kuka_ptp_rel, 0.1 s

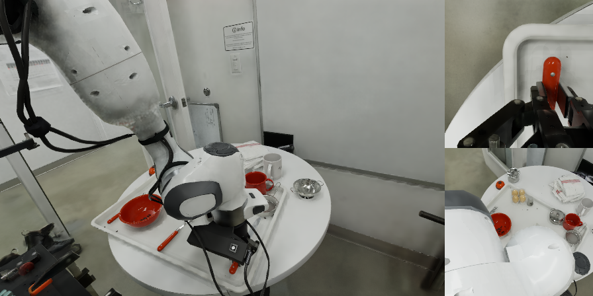R joints -30 38 -1 -127 5 166 -40, 452 -269 49, 1 1 -100, -10 100 1, 15. Camera 136 -516 578, 72 54 -43, 54 -83 -14

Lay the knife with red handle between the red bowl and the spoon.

PTP_REL {A1 0.09, A2 -0.07, A3 -0.06, A4 -0.03, A5 0.07, A6 -0.04, A7 0.00}
GRIP(0.2)
